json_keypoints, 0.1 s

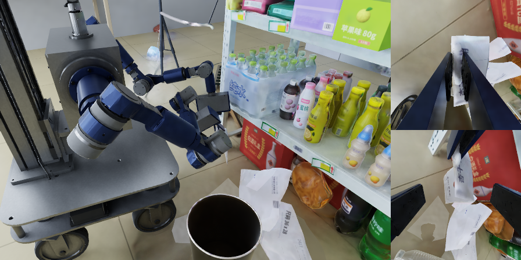R 462 22 303, 65 21 -73, 75 -34 58, 86. L 511 90 276, 10 -19 -98, 90 -41 17, 10. Camera 6 -865 998, 31 76 -56, 93 -38 0
{"right": {"points": [383.1, -3.1, 390.3, 422.1, 39.4, 272.5, 501.1, 3.8, 333.6]}, "left": {"points": [498.5, 113.2, 392.9, 524.0, 83.9, 278.4, 497.1, 96.1, 273.2]}}

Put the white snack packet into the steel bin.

{"right": {"points": [383.3, -3.4, 390.1, 422.4, 39.0, 272.3, 501.4, 3.6, 333.4]}, "left": {"points": [497.8, 113.8, 390.9, 518.4, 86.6, 275.4, 500.5, 94.8, 272.0]}}
